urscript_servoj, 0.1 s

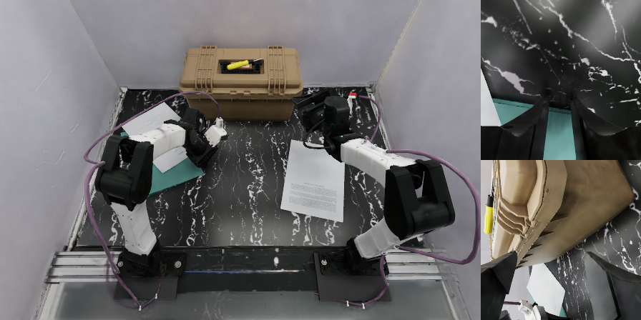R joints 14 92 53 19 2 70, 467 -169 189, 93 18 -33, -23 -42 -88, 71. L joints -16 111 71 -34 14 35, 358 172 17, 20 -31 -93, -80 -60 3, 22. Camera -121 24 846, 51 1 -86, -1 -100 -2
servoj([0.2483, 1.6132, 0.9325, 0.3367, 0.0414, 1.2198]) # right
rq_move(58) # right
servoj([-0.2788, 1.9386, 1.2361, -0.5922, 0.2471, 0.6040]) # left
rq_move(193) # left

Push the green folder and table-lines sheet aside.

rq_move(57) # right
servoj([-0.2110, 1.8408, 1.1179, -0.5691, 0.2678, 0.6964]) # left
rq_move(194) # left
